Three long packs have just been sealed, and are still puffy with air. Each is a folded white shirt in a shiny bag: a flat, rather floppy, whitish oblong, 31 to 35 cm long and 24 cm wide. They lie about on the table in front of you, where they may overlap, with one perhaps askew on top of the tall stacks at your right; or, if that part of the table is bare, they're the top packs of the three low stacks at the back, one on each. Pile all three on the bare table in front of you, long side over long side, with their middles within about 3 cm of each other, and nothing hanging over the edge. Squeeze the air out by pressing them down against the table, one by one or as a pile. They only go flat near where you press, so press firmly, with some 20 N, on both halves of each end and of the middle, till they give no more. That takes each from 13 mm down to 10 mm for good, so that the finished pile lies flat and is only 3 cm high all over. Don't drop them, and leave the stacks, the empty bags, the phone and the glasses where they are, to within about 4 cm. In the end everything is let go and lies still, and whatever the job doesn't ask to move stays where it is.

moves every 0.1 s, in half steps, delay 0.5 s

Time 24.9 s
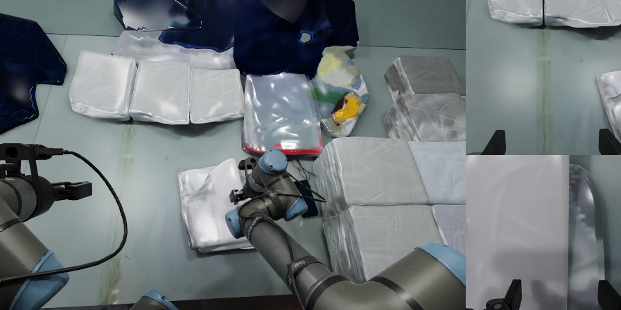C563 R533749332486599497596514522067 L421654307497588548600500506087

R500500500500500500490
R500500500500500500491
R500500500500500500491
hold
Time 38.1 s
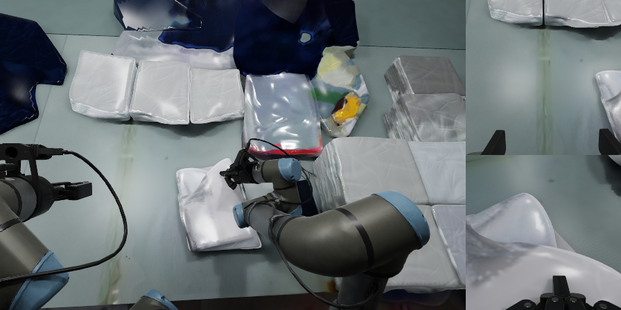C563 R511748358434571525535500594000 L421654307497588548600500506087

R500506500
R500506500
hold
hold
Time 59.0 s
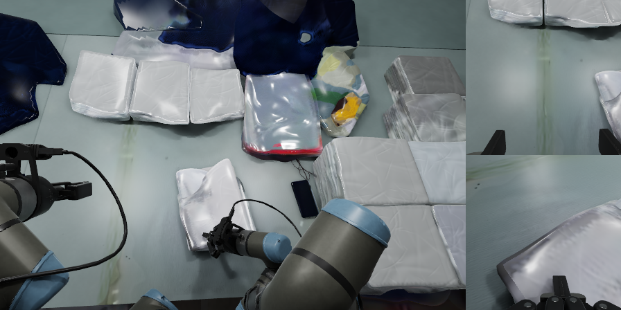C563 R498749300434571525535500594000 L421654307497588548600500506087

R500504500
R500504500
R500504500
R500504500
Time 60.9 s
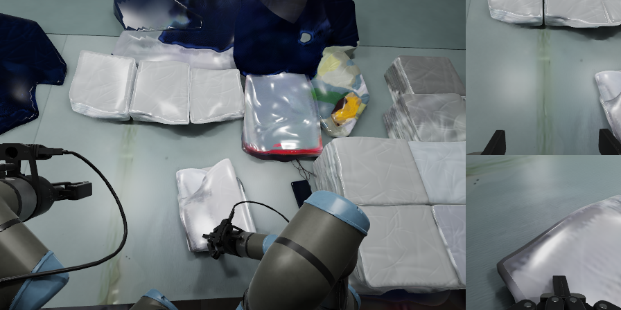C563 R498752299433570525535500594000 L421654307497588548600500506087

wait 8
R509496502
R517488505
R526480507
R525474505
R523474506
R523474506
R518482507
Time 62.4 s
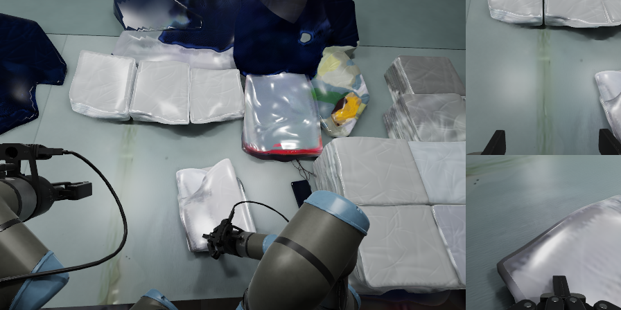C563 R498752299434571525535500594000 L421654307497588548600500506087

R520490506
R524496508
R531496510
R532496510
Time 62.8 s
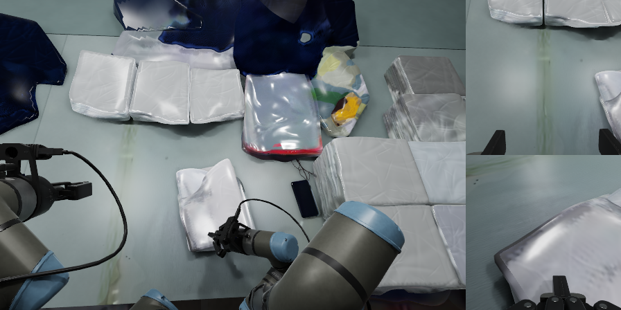C563 R503748300434571525535500594000 L421654307497588548600500506087

R532498510
R532496510
R532496510
R526496509
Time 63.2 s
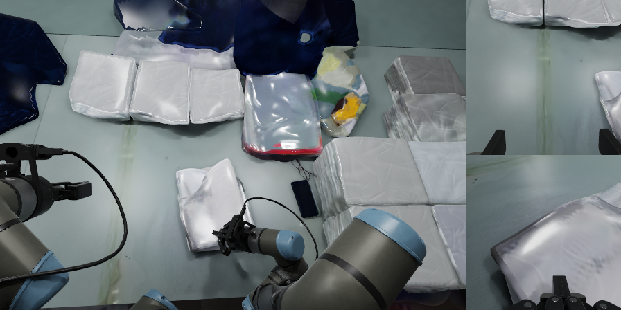C563 R507746301434571525535500594000 L421654307497588548600500506087

R526498509
R526500509
R528500509
R526500509
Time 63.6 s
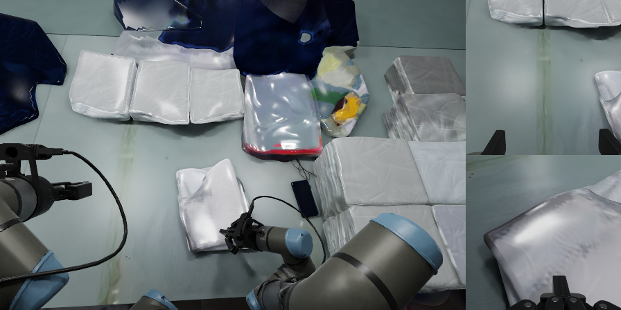C563 R513747303434571525535501594000 L421654307497588548600500506087

R524500508
R522500508
R520500506
R518500507
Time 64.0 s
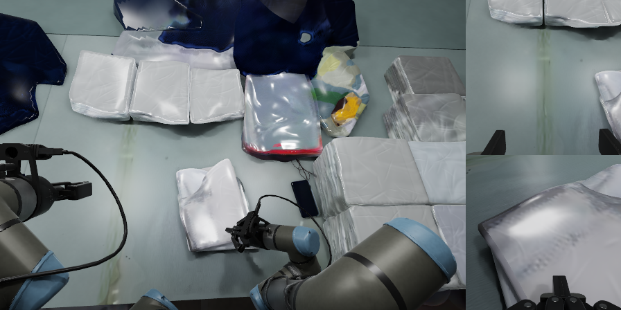C563 R518747304434571525535500594000 L421654307497588548600500506087

R515500505
R513500506
R511500506
R509498506
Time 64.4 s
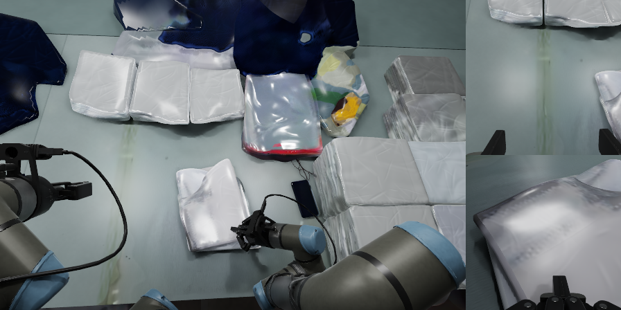C563 R522747305434571525535500594000 L421654307497588548600500506087

R507502503
R504504501
R502506502
R500506502
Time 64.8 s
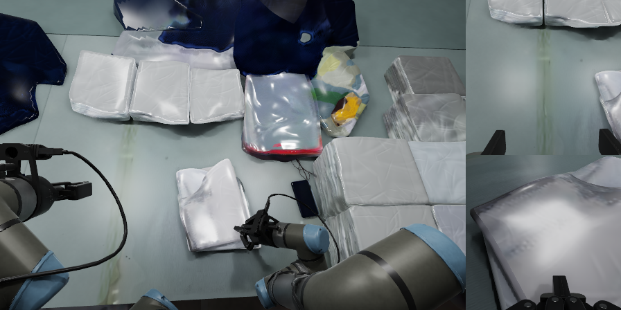C563 R525748306434571525535500594000 L421654307497588548600500506087

R500506502
R500506502
R500504502
R500504502
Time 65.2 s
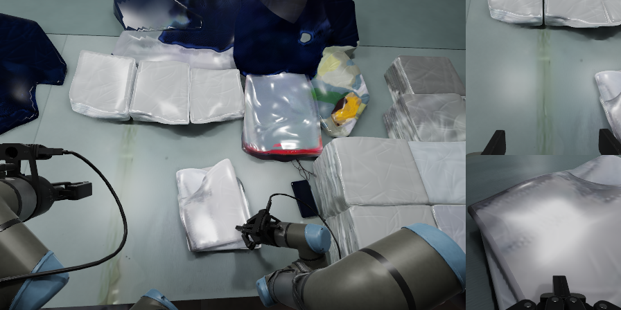C563 R526748306434571525535500594000 L421654307497588548600500506087

R500502502
R500504502
hold
R500504502
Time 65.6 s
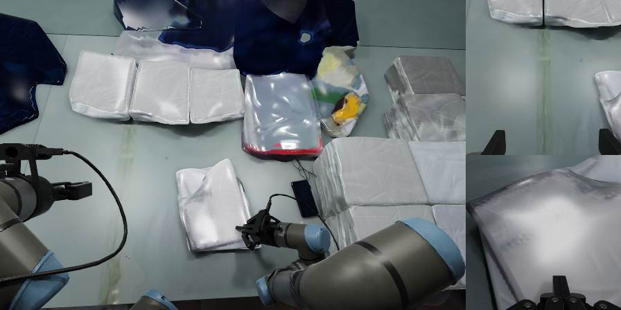C563 R527750307434571525535501594000 L421654307497588548600500506087

hold
R500504502
R500504502
R500504502
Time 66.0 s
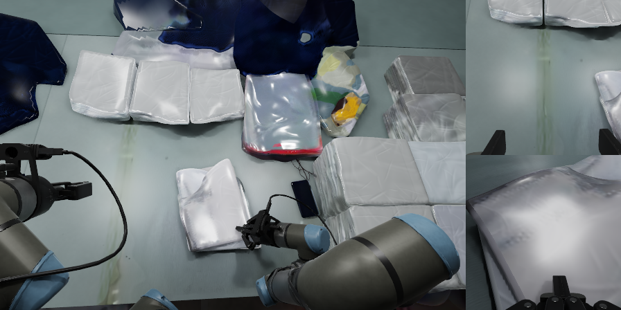C563 R527751307434571525535501594000 L421654307497588548600500506087

hold
hold
hold
hold
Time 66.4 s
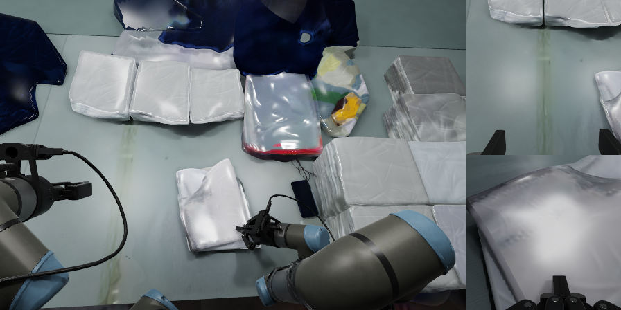C563 R527751307434571525535500594000 L421654307497588548600500506087

R500502500
R500504500
hold
hold
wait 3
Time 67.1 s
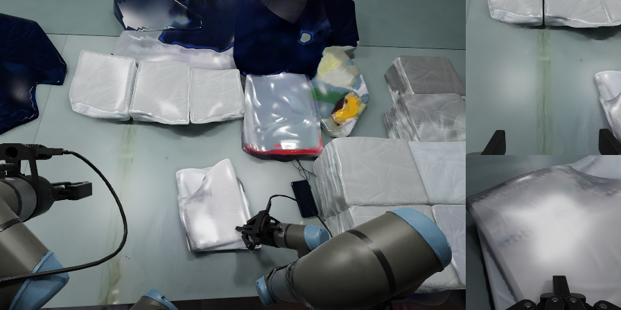C563 R527752307433570525535500594000 L421654307497588548600500506087

R498496511
R497488517
R495480525
R495474525
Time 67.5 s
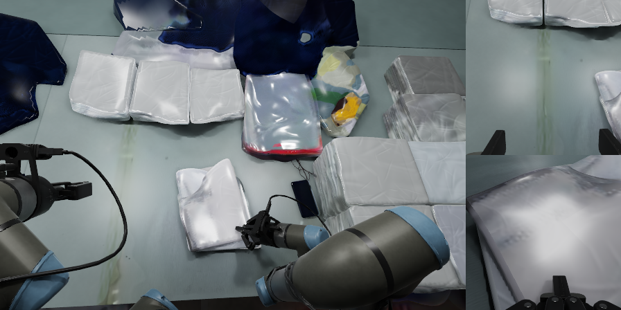C563 R527752307433570525535500594000 L421654307497588548600500506087

R493474528
R493474528
R496482519
R494490522
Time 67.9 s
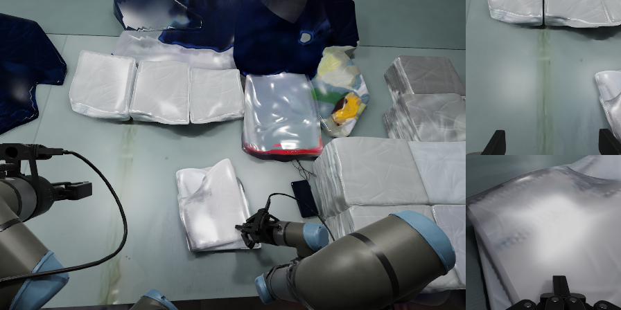C563 R526751308434571524535501594000 L421654307497588548600500506087

R493498526
R490498534
R492498532
R492498532
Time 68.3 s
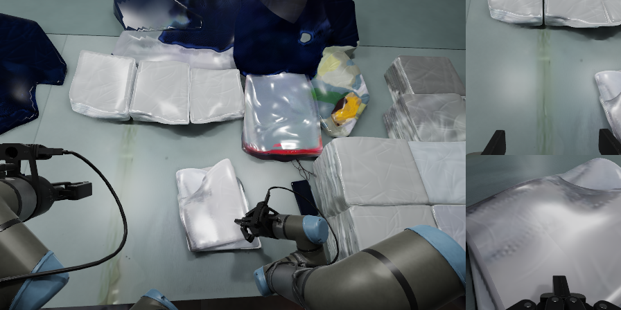C563 R525747313434571525535501594000 L421654307497588548600500506087

R492498534
R492498534
R493498526
R494502523
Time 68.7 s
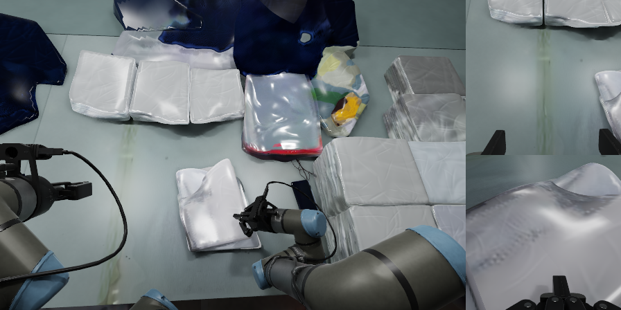C563 R524747317434571525535500594000 L421654307497588548600500506087

R494504523
R493506526
R494504522
R496504519
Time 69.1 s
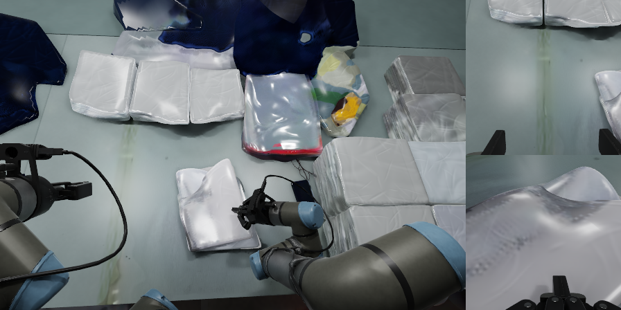C563 R523746323434571525535500594000 L421654307497588548600500506087

R496504519
R495504517
R495502515
R496502513
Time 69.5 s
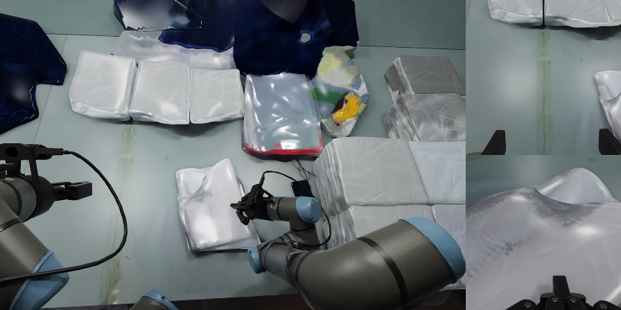C563 R521747327434571525535500594000 L421654307497588548600500506087

R496502513
R498502513
R498500511
R498500511
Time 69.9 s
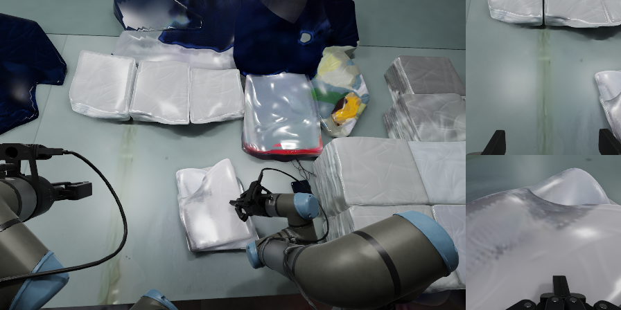C563 R521749330434571525535500594000 L421654307497588548600500506087

R498500509
R499502506
R500504502
R500504502
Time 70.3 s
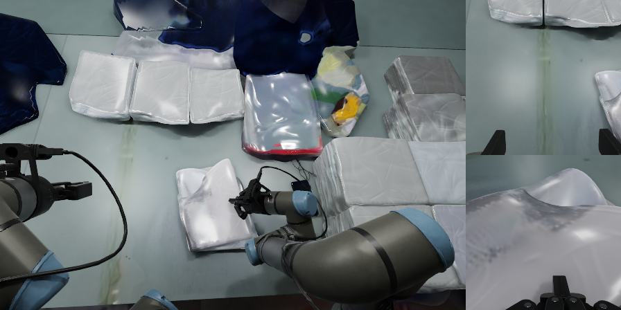C563 R520749332434571525535500594000 L421654307497588548600500506087

R500504502
R500504502
R498504502
R498502502
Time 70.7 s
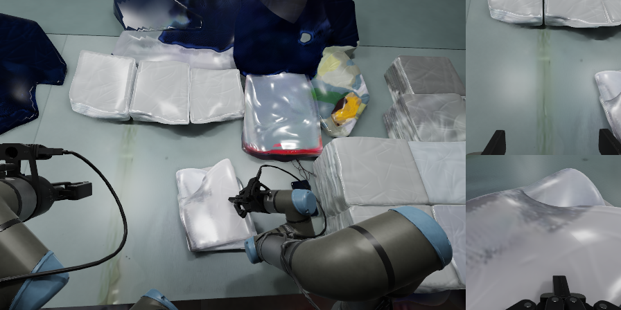C563 R520750333434571525535500594000 L421654307497588548600500506087

hold
R500500502
R500502502
R500504502
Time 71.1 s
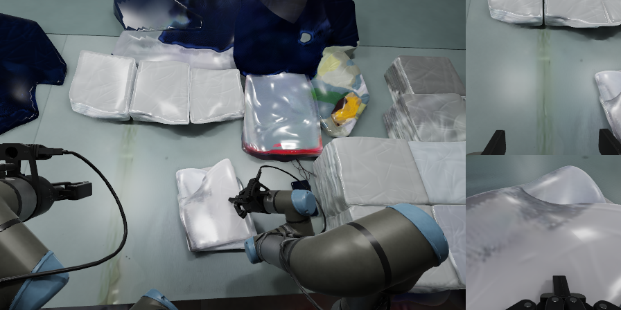C563 R520751333434571525535501594000 L421654307497588548600500506087

R500506500
R500508500
R500506500
R502506500
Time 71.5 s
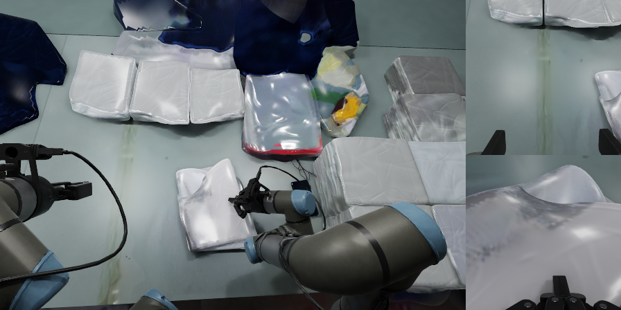C563 R520751333434571525535500594000 L421654307497588548600500506087

R502506500
R502506498
R502506498
R502506498
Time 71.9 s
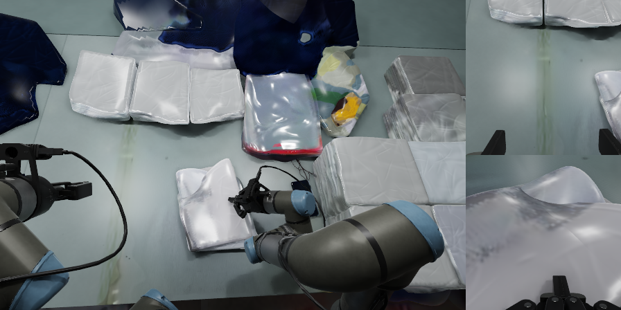C563 R520751334433570525535500594000 L421654307497588548600500506087

R502506498
R502506498
R502506498
R502506498
R502506498
R502506498
R502506498
R502494498498500498540
R502482498498500498540
R502470498500500498540
R500464502502500500540
R500464502502500500540
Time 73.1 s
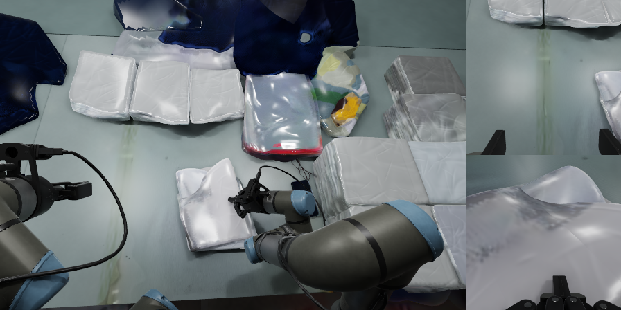C563 R520752334433570525535500594000 L421654307497588548600500506087

R500466500500500500540
R500468502500500500538
R500480502500500500526
R500490502500500500514
